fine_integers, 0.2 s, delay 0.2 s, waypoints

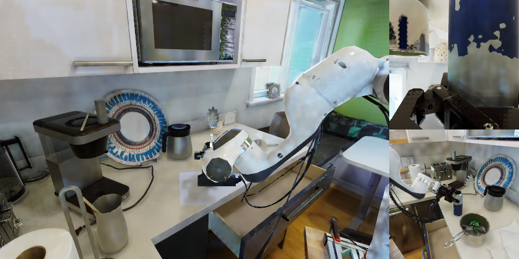R 195 592 147, 85 39 -35, -42 91 0, 75. Camera -537 323 558, 84 40 -36, 43 -90 0
19476,59206,14729,-4201,18907,2875,7464

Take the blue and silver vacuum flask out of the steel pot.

19463,59031,14365,-4194,18894,2864,8816
